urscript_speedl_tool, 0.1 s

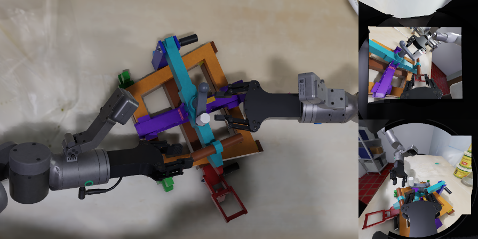R 205 693 198, -97 25 2, 0 -9 100, 33. L 138 720 110, 95 25 17, 30 -68 -67, 35. Camera 848, 18 96 23, 98 -18 0

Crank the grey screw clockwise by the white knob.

speedl(in_tool([0.065, 0.013, -0.003, 0.08, -0.13, -0.16]), a=5) # right
rq_move(133) # right
speedl(in_tool([0.000, 0.000, 0.000, 0.00, 0.00, 0.00]), a=5) # left
rq_move(128) # left
